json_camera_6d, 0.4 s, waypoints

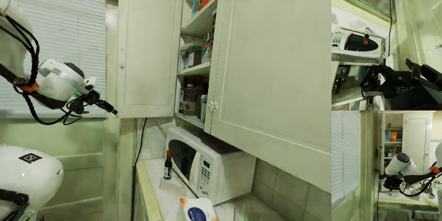R -293 8 748, 52 55 66, -71 -14 69, 74. Camera 503, 7 -99 -13
{"arm": {"position": [-0.293, 0.008, 0.748], "rotation": [-0.468, 0.826, -0.315, -0.713, -0.142, 0.687], "gripper": 0.074}}

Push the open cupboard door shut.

{"arm": {"position": [-0.238, 0.013, 0.747], "rotation": [-0.465, 0.833, -0.298, -0.698, -0.139, 0.702], "gripper": 0.074}}
